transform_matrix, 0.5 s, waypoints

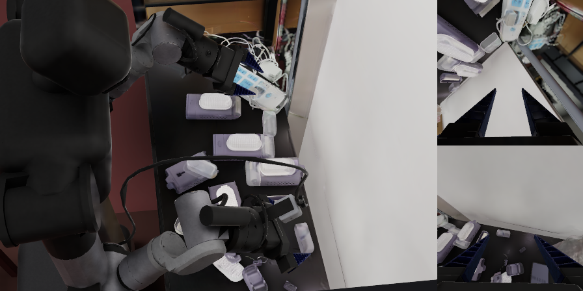R 434 -207 229, 78 16 -61, 19 -98 -1, 103. L 428 219 216, 75 -7 -65, 46 77 45, 59. Camera 196 -628 1325, 8 52 -85, 99 -16 0
right matrix: 0.598 0.187 0.780 0.434 0.103 -0.982 0.157 -0.207 0.795 -0.014 -0.606 0.229; gripper: 0.103
left matrix: -0.470 0.461 0.753 0.428 0.639 0.766 -0.070 0.219 -0.609 0.448 -0.655 0.216; gripper: 0.059

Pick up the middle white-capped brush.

left matrix: -0.863 0.297 0.407 0.392 0.324 0.946 -0.004 0.172 -0.387 0.128 -0.913 0.135; gripper: 0.058
